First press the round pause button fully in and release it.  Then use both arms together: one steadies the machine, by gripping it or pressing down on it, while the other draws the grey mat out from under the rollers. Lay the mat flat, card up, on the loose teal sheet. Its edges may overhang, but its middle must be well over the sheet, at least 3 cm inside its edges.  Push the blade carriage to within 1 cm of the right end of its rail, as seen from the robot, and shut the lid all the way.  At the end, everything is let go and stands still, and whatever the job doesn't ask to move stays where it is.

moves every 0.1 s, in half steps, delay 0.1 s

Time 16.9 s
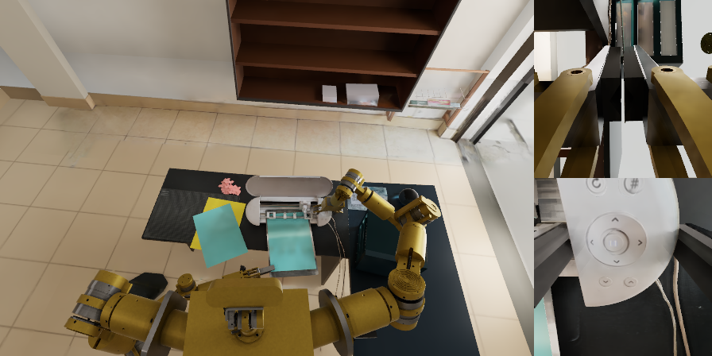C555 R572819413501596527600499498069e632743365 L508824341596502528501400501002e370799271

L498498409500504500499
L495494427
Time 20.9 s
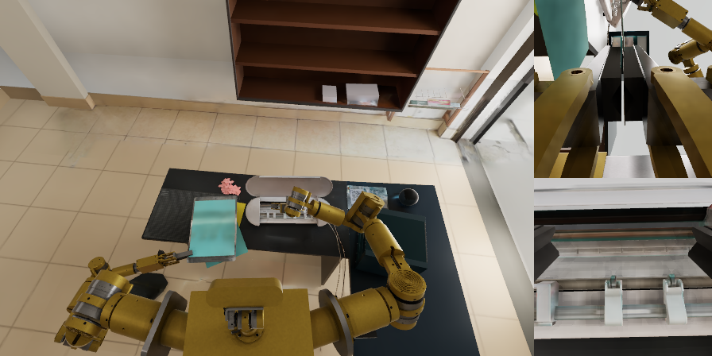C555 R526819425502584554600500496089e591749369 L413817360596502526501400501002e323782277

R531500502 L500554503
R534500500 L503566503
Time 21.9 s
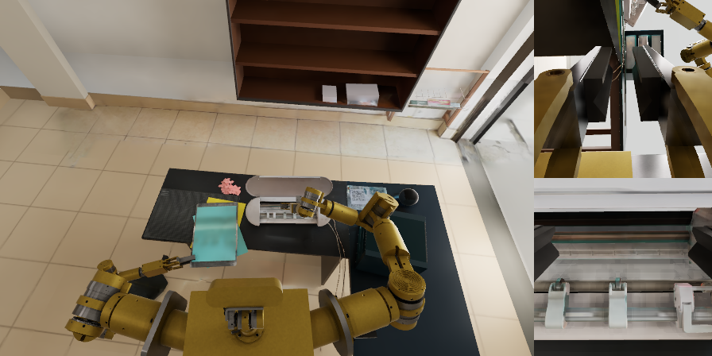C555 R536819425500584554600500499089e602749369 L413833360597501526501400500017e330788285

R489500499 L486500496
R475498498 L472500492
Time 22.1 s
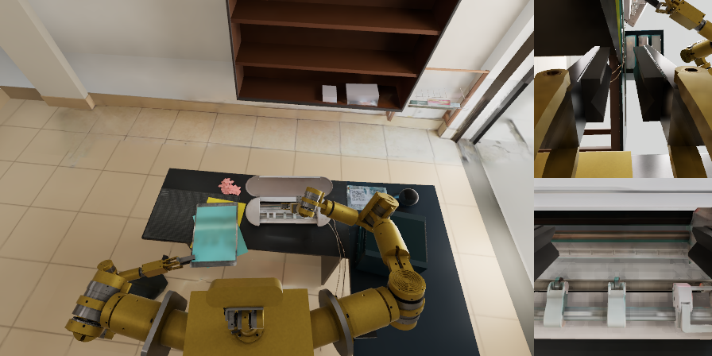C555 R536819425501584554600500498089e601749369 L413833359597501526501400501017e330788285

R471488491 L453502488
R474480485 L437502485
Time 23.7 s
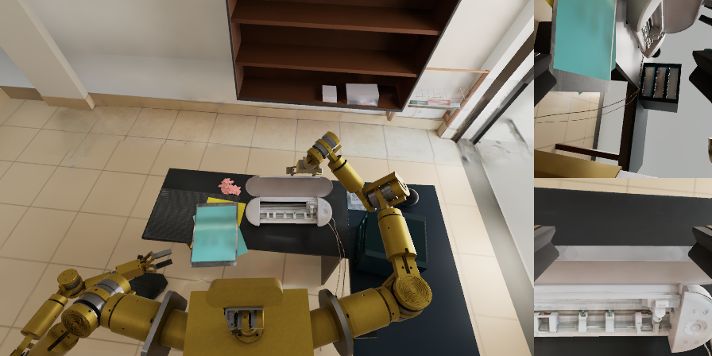C555 R542775446501590544600500497089e594718376 L397808356586526544523403512090e309754253

R501546523
R502538514
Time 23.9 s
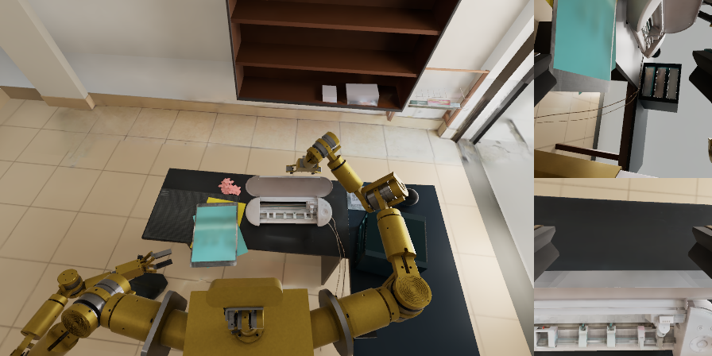C555 R541780449501590544600500497089e594720376 L397808356586526544523403512090e309754253

R500520506
R499508498
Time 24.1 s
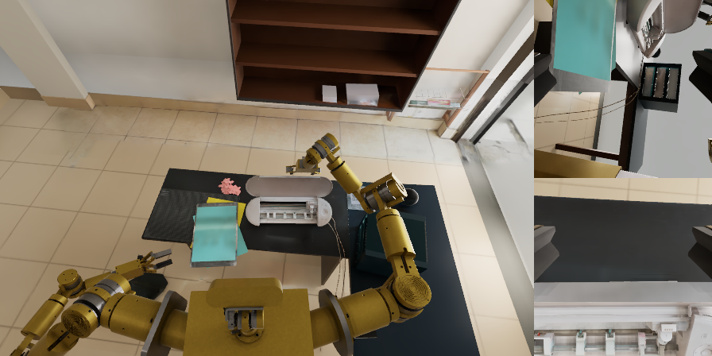C555 R541782450501590544600500497089e594721375 L397808356586526544523403512090e309754253

hold
hold
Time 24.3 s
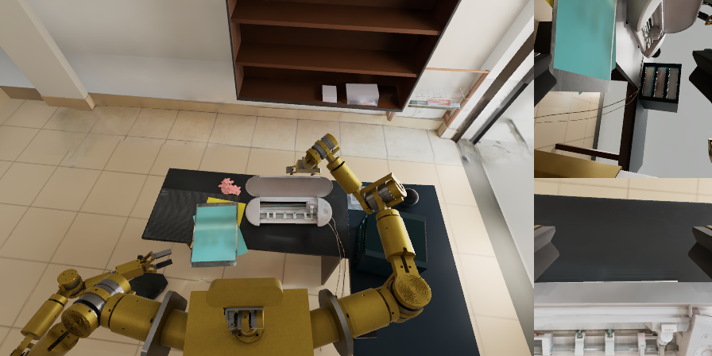C555 R541783449501590544600500497089e594721375 L397808356586526544523403512090e309754253

hold
R500496484
R498490470
R499488456
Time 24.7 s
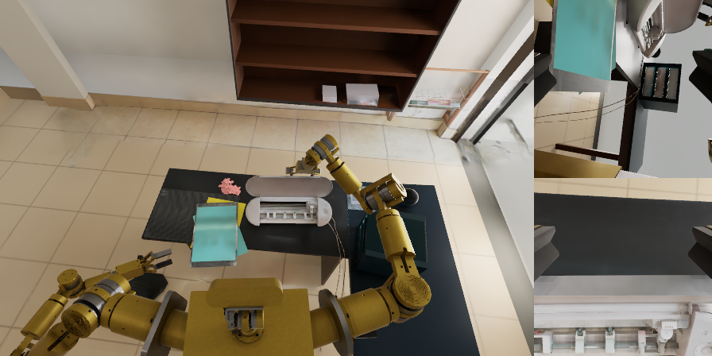C555 R541782447501590544600500497089e595722375 L397808356586526544523403512090e309754253

R500488445
R497494426
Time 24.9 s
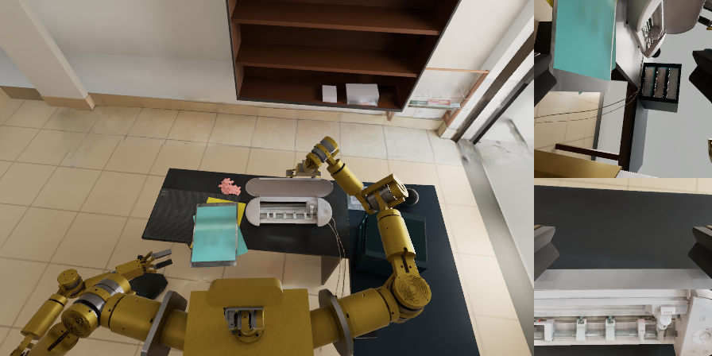C555 R541780441501590544600500497089e596722376 L397808356586526544523403512090e309754253

R498502409
R498518406
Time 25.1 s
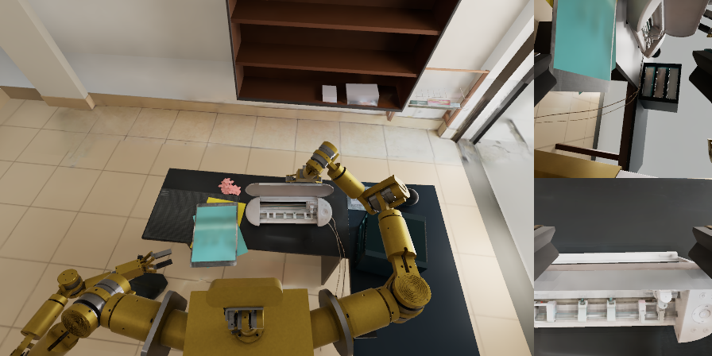C555 R541780433501590544600500497089e598723375 L397808356586526544523403512090e309754253

R497530408
R499550413
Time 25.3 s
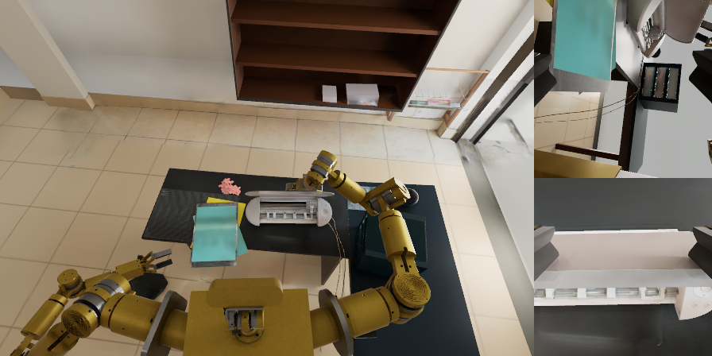C555 R540783420501590544600500496089e599727375 L397808356586526544523403512090e309754253

R497564420
R499582435
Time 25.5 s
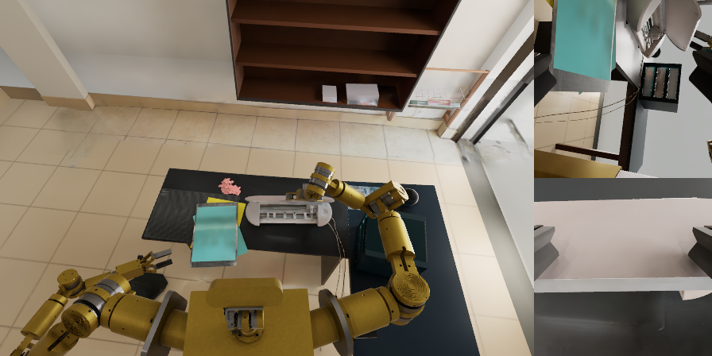C555 R540790412501590544600501496089e600732374 L397808356586526544523403512090e309754253

R500594445
R501598462
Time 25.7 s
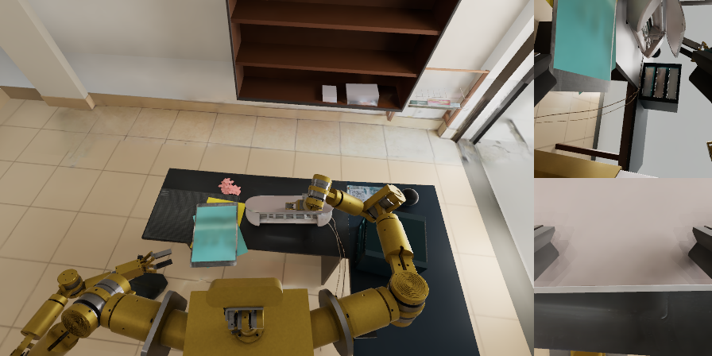C555 R540799406501590544600500497089e600739373 L397808356586526544523403512090e309754253

R502600477
R503586492
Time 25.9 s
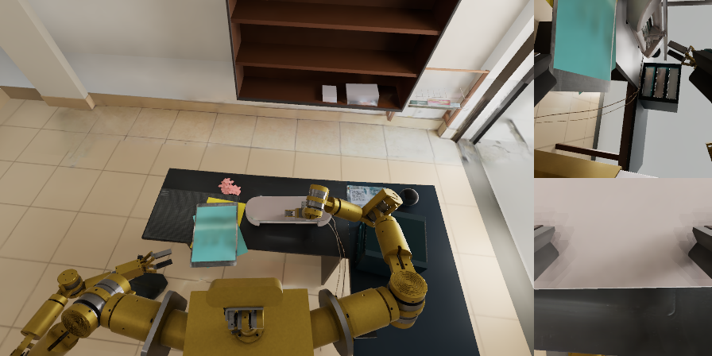C555 R540807404501590544600500497089e601743371 L397808356586526544523403512090e309754253

R506568500
R503544503
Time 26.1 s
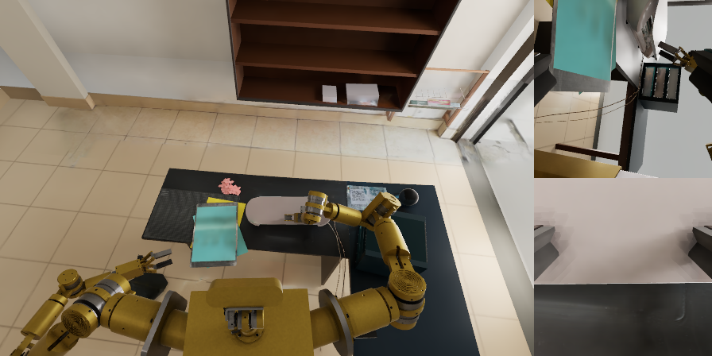C555 R539815404500590544600501498089e603748370 L397808356586526544523403512090e309754253

R504528502
R503516503
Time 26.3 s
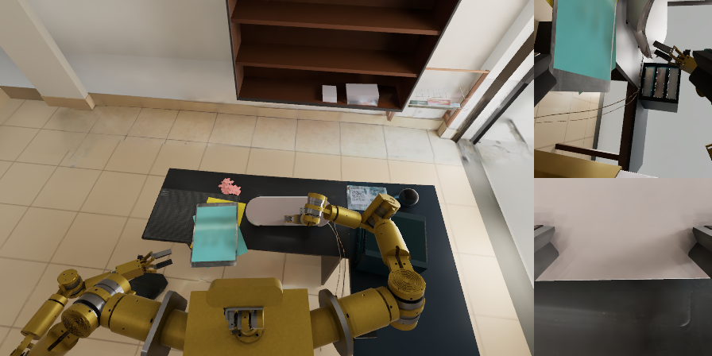C555 R540819405501590544600500498089e604750369 L397808356586526544523403512090e309754253

R503512503
R501512504
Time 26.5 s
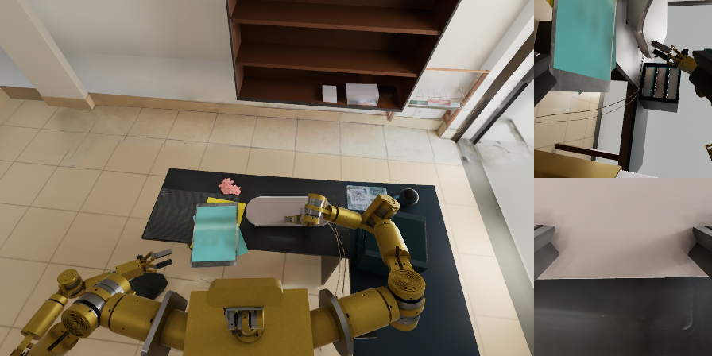C555 R540820405501590544600500498089e604751368 L397808356586526544523403512090e309754253

R501512504
R501506502
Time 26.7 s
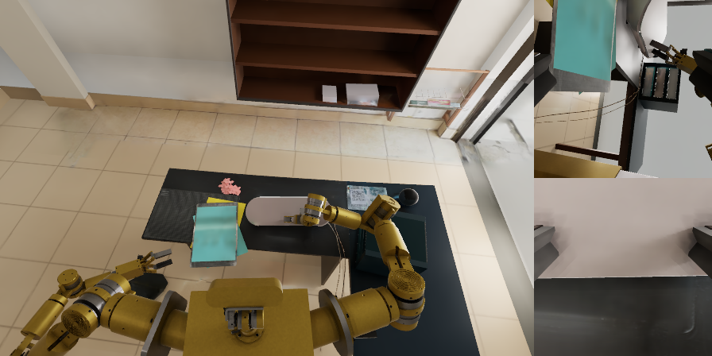C555 R540821406501590544600500498090e604751368 L397808356586526544523403512090e309754253

hold
hold
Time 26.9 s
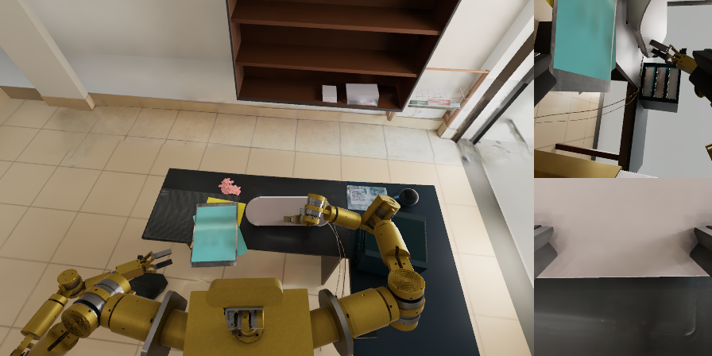C555 R540822406501590544600500498091e604751368 L397808356586526544523403512090e309754253

hold
R499484496
R501468492
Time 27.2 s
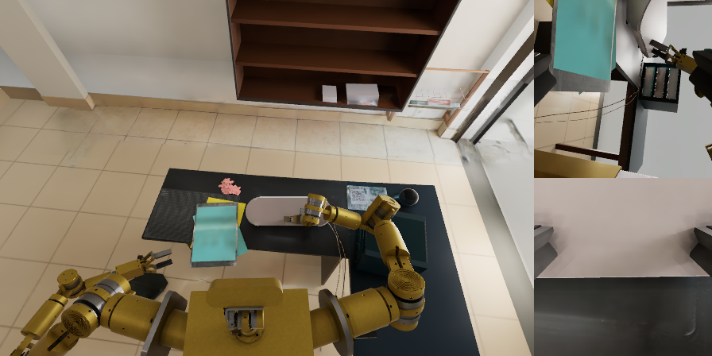C555 R541822405502590543600499497091e604751368 L397808356586526544523403512090e309754253

R498438486
R496414483
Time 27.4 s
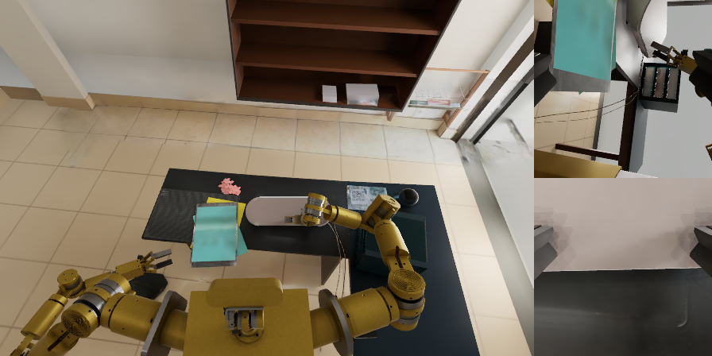C555 R542817403502591542600499497091e603749369 L397808356586526544523403512090e309754253

R493406485
R493410485
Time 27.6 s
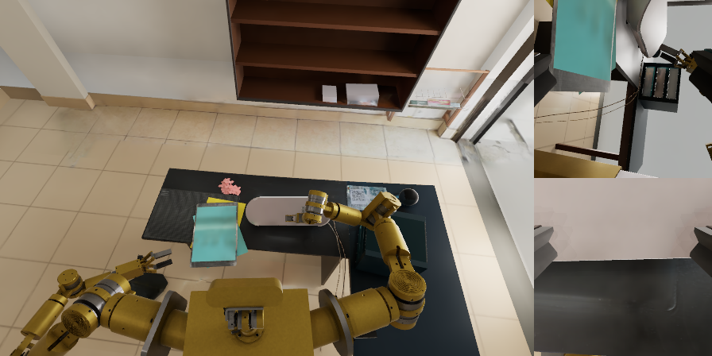C555 R541807401502591542600499497091e601744371 L397808356586526544523403512090e309754253

R494434490
R493458495
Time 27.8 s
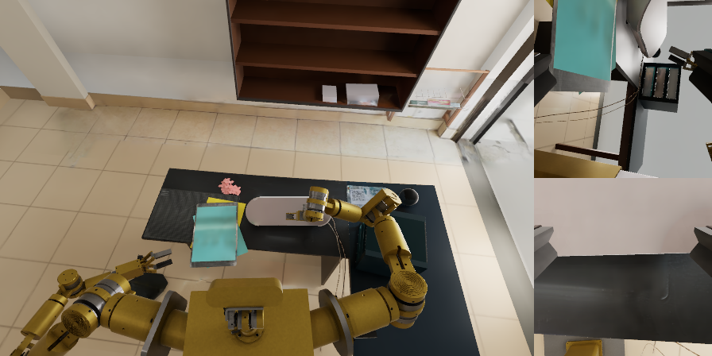C555 R541800399502590543600499497091e599740372 L397808356586526544523403512090e309754253

R496480498e498474507
R496492501e501482504
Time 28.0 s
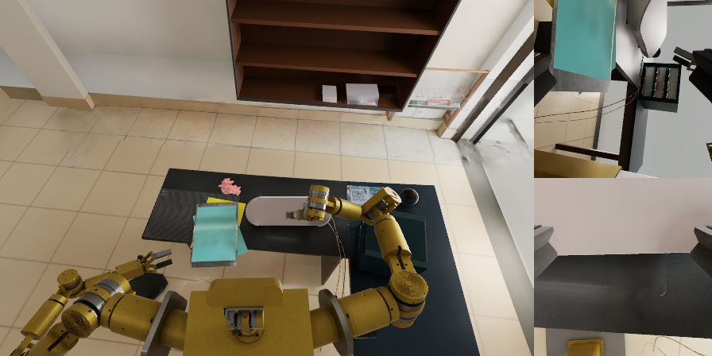C555 R540798398501590543600500498091e598738373 L397808356586526544523403512090e309754253

R503496503
hold
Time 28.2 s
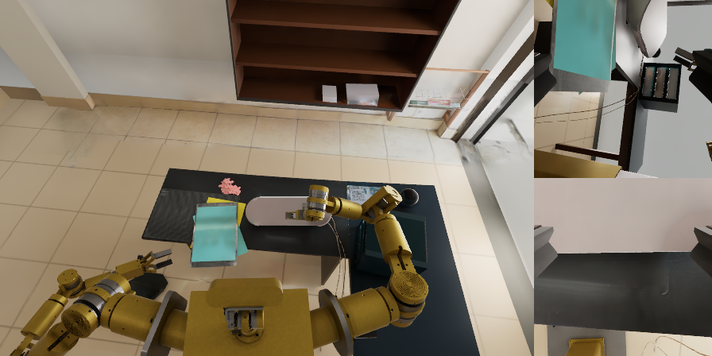C555 R540797398501590543600500498091e598737373 L397808356586526544523403512090e309754253

hold
hold
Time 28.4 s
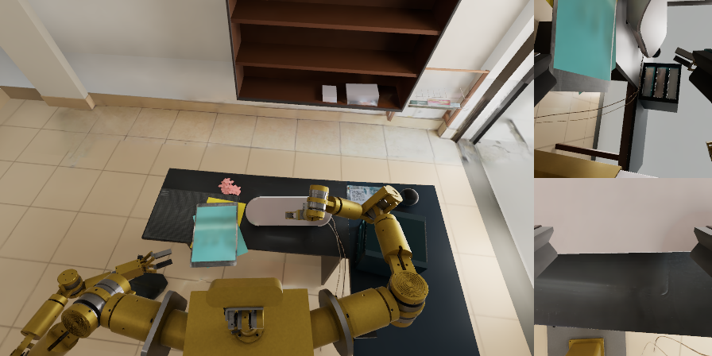C555 R540797399501590543600500498091e599737373 L397808356586526544523403512090e309754253

hold
hold
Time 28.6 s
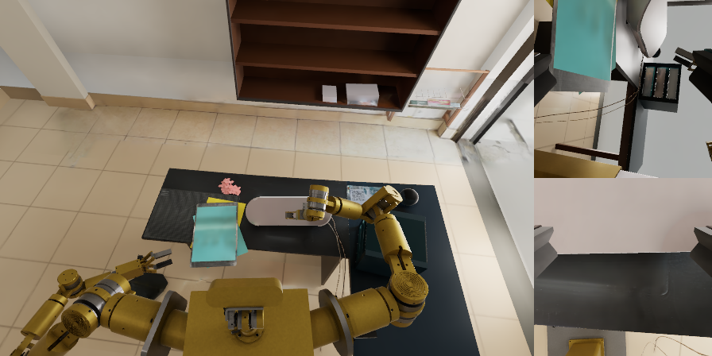C555 R540797399501590543600500498091e599737373 L397808356586526544523403512090e309754253

hold
hold
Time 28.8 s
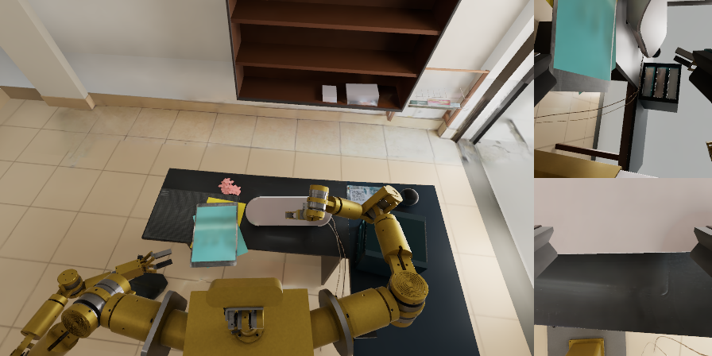C555 R540797399501590543600500498091e599737373 L397808356586526544523403512090e309754253

hold
hold
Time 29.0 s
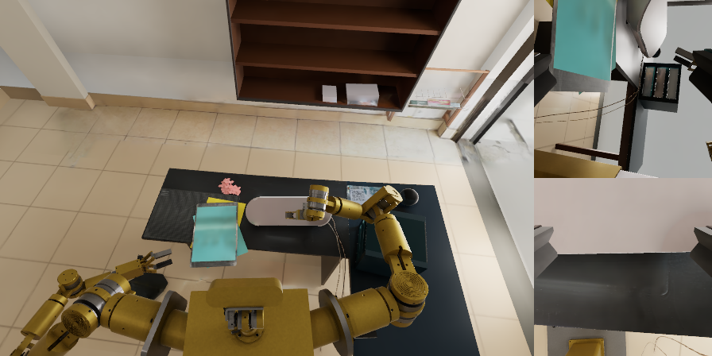C555 R540797399501590543600500498091e599737373 L397808356586526544523403512090e309754253

hold
hold
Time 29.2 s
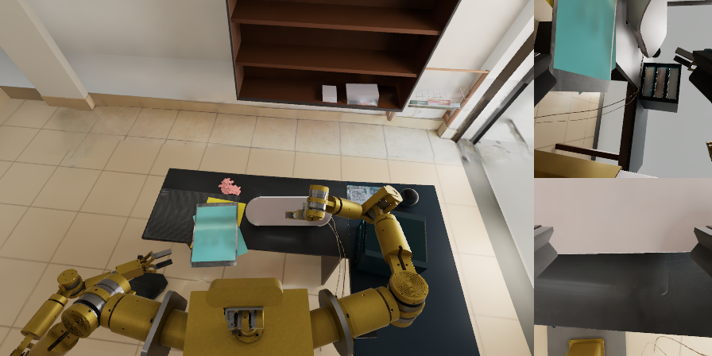C555 R540797399501590543600500498091e599737373 L397808356586526544523403512090e309754253

hold
hold
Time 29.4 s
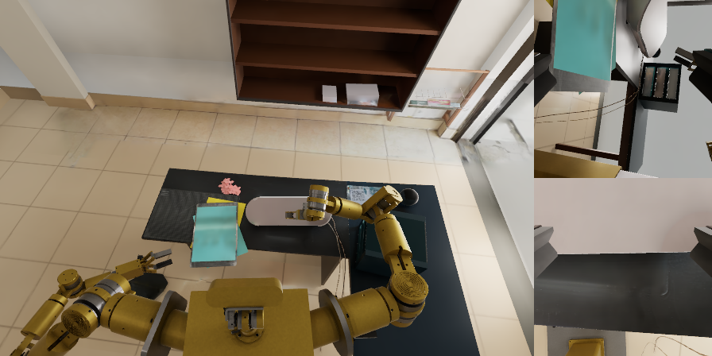C555 R540797399501590543600500498091e599737373 L397808356586526544523403512090e309754253

done
